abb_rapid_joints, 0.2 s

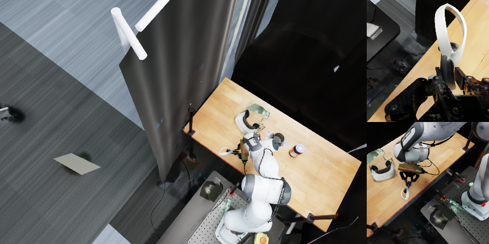R joints 39 7 -12 -142 51 137 30, 359 283 107, -27 45 -85, 74 66 12, 25. Camera -253 241 1870, 28 25 -93, 66 -75 0
MoveAbsJ [38.7,7.5,-11.9,-142.1,50.7,136.5,30.5], vmax, fine, tool0;
g_MoveTo 25.5;

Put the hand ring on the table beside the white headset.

MoveAbsJ [36.7,13.5,-12.2,-136.9,60.2,138.0,35.3], vmax, fine, tool0;
g_MoveTo 0.4;
